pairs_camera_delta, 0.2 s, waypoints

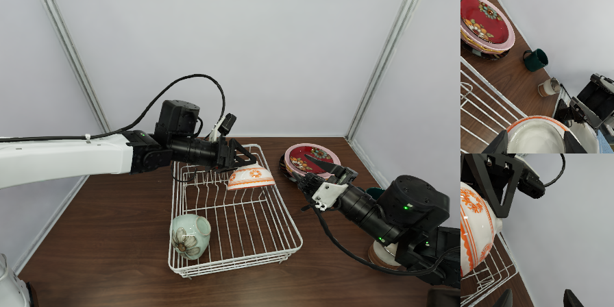R 162 31 462, -61 -56 56, 48 -83 -29, 43. L 39 20 507, 93 19 32, 36 -22 -91, 48. Camera 582, 0 -77 -63

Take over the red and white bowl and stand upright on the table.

R: position x=-1 y=-11 z=-33 rotation rx=+8.4 ry=-5.8 rz=+2.4 | L: position x=+0 y=-45 z=-25 rotation rx=+0.8 ry=+4.0 rz=-11.5 grip=-44
